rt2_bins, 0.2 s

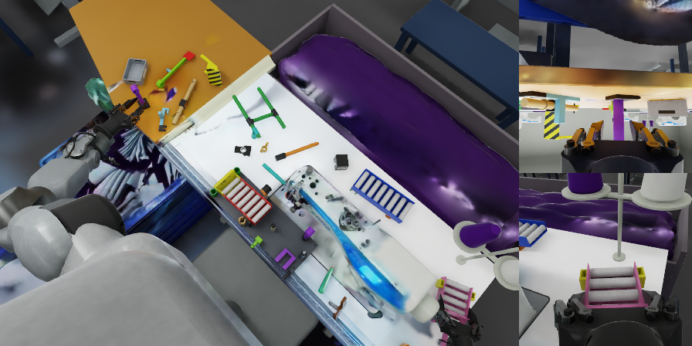R 537 -428 36, 73 33 -60, 40 -91 -1, 80. L 278 727 44, 92 28 -26, -29 96 0, 40. Camera 137 -34 1086, 24 25 -94, 73 -69 0

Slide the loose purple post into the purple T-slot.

0 128 128 128 128 128 128 142 129 129 128 128 128 128 142
